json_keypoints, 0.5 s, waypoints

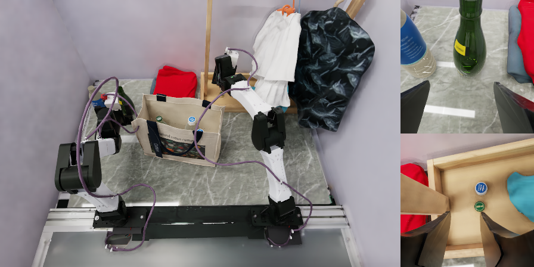R 607 -115 161, 84 -7 -54, -15 -98 -12, 43. L 436 354 128, 96 12 -26, 12 -99 -1, 86. Camera -175 13 970, 51 -2 -86, -1 -100 2
{"right": {"points": [505.9, -107.0, 225.5, 611.7, -84.1, 164.7, 601.9, -146.0, 157.2]}, "left": {"points": [321.0, 339.6, 159.8, 442.5, 301.2, 127.9, 429.5, 406.8, 129.0]}}

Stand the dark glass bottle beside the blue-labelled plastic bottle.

{"right": {"points": [502.1, -104.7, 212.0, 605.3, -82.1, 147.0, 596.0, -144.4, 141.3]}, "left": {"points": [324.4, 338.3, 177.8, 448.5, 299.9, 158.9, 435.5, 405.4, 158.3]}}
